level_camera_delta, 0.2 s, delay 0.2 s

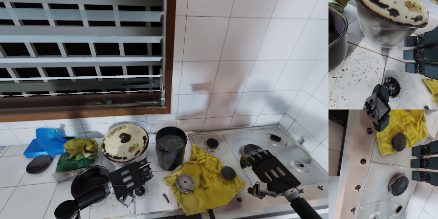R 407 688 369, 14 98 10, -36 15 -92, 87, tips -112 -50 140, -140 -149 137, -114 -169 137, -89 -188 129. L -134 755 380, -30 89 34, 37 -22 90, 67, tips -110 58 136, -127 135 137, -100 152 137, -75 171 129. Base. Camera 823, 1 61 79, 100 -1 0

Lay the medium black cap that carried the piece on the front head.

done
